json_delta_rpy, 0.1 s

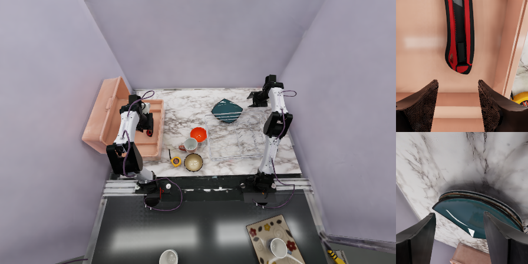R 547 -324 104, 36 18 -92, -93 -6 -37, 55. L 311 351 140, 32 1 -95, 2 -100 0, 50. Camera -167 41 950, 49 0 -87, -1 -100 0

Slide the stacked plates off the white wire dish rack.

{"right": {"position": {"x": -0.3, "y": 0.2, "z": -0.4}, "grip": 0.60}}
